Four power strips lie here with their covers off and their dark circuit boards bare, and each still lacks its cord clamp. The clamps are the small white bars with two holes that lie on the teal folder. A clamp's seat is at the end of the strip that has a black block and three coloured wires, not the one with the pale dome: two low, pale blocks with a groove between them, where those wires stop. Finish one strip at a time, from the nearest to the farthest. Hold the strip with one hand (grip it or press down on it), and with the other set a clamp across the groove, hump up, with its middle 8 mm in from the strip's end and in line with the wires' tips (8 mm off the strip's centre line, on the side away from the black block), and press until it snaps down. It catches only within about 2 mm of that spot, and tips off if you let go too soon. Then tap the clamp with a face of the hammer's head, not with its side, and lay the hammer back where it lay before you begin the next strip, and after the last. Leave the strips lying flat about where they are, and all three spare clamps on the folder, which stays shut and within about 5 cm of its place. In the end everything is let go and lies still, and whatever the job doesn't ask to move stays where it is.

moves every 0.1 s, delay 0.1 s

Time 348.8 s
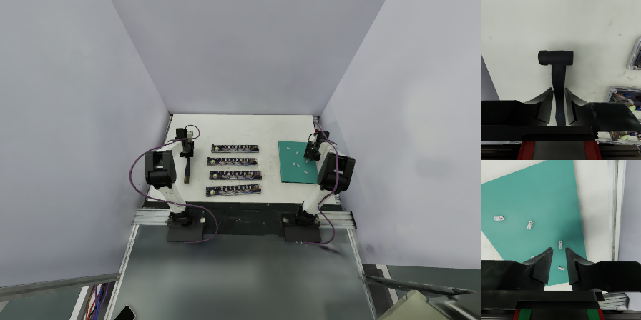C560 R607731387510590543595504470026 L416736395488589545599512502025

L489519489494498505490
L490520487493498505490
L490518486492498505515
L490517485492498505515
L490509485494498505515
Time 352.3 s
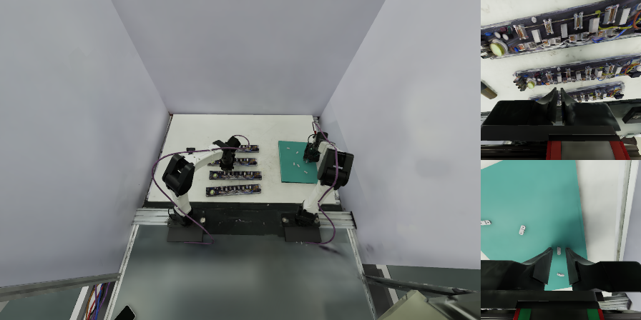C560 R608738387509592538595504469026 L482727362503598520599501484005

R500502499
R500502499
R500502499
R500502499
R500502499
R500502499
R500502499
R500502499
R500502499
R500502499
R500502499
R500502499
R499503498499500500474 L502502503
R499504497498500500474 L503504505
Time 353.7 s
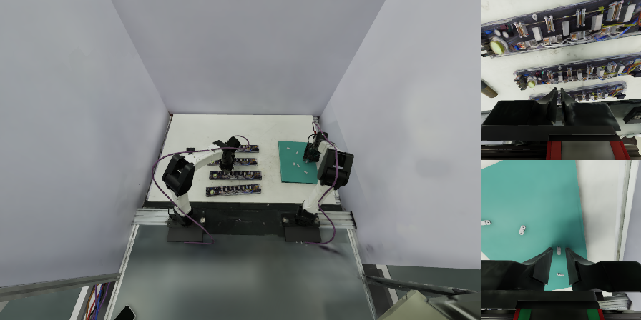C560 R608738387509592538595504469021 L482728362502598520599501484005

R499504496498500500484 L503509507
R499504495498500500495 L504514508
R499504495497500500494 L503517507
R499504495497500500494 L502519506
R498499491496500501495 L501516504
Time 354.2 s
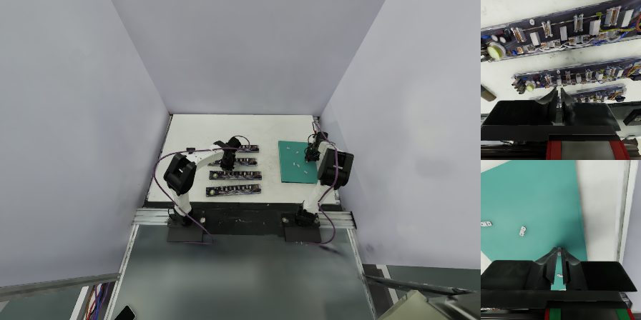C560 R608738388509592539595504469006 L483730363503598521599501483005

R496494487494500501494 L501513503
R491478487495501501495 L500512503
R486462487496501501494 L499512501
R464458487499499500495 L498513500498500501500
R443455490505497498494 L497513499497500502500
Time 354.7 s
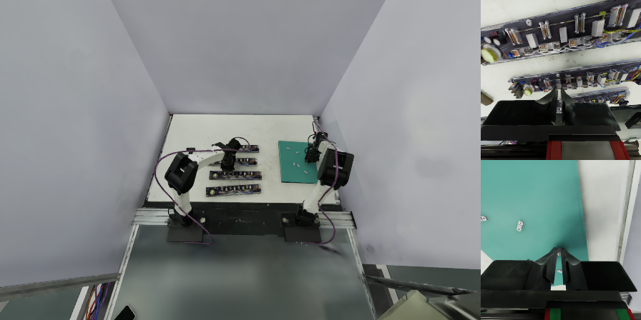C560 R607737384508594533594504467006 L483733363503598521599501483005

R423460489509494497495 L497513498497500502500
R414471481507493498494 L496513497496500502500
R418481477505495499494 L496511498497500502500
R422484478505497499495 L496511498497500502500
R423484478506497499494 L496511498497500502500
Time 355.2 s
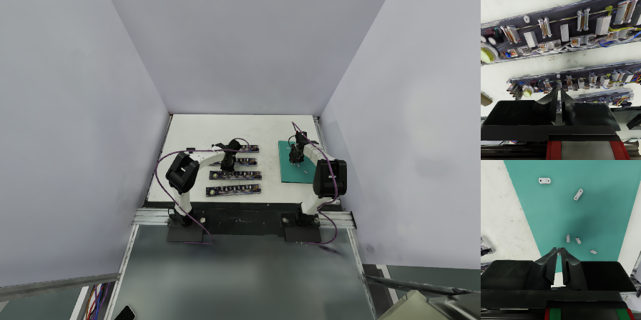C560 R577729379505592538598503479006 L482735363502598519599502483005

R423483478507496499494 L496511498497500502500
R425482479507496499494 L496511498497500502500
R427483480506496499494 L496511498497500502500
R435485483506496500494 L496511498497500502500
R440485489507496500494 L496511498497500502500
